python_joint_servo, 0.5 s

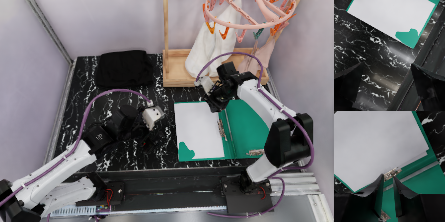R joints 14 94 74 -53 -17 -40, 318 -198 128, 20 34 -92, 83 -55 -2, 18. L joints -47 59 49 -29 12 7, 186 66 193, 37 -69 -62, -87 -50 3, 91. Camera -104 20 899, 48 -1 -88, -4 -100 -1
right.servo_j([0.245, 1.649, 1.296, -0.931, -0.288, -0.693])
right.gripper.move(0.018)
left.servo_j([-0.822, 1.032, 0.850, -0.503, 0.204, 0.120])
left.gripper.move(0.091)

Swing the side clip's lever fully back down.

right.servo_j([0.202, 1.212, 0.820, -0.716, -0.050, -0.091])
left.servo_j([-0.912, 1.513, 0.975, -0.038, 0.178, 0.101])
